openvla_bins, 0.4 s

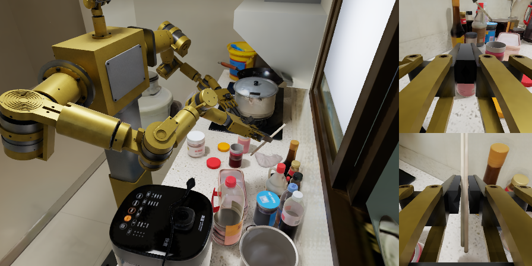R 284 20 1090, 81 30 50, 29 54 -79, 9. L 200 -92 1383, 37 66 -65, -93 22 -30, 0. Camera 873, 0 -83 -56

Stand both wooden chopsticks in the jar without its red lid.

96 95 204 140 109 89 0 128 128 128 128 128 128 0
